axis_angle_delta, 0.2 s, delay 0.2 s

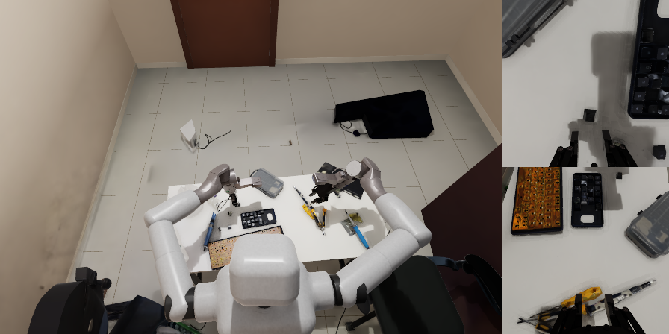R 437 -278 131, -6 61 -79, 100 8 -1, 28. L 495 82 44, 1 -10 -100, -99 -14 0, 28. Camera -116 24 1296, 54 -2 -84, -8 -100 -2

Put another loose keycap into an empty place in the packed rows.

right position: 0.0 0.0 0.0; rotation: -0.66 0.11 0.75 0.1; gripper: 2.8
left position: 0.2 -1.0 -0.9; rotation: 0.55 0.01 -0.84 8.0; gripper: 2.8
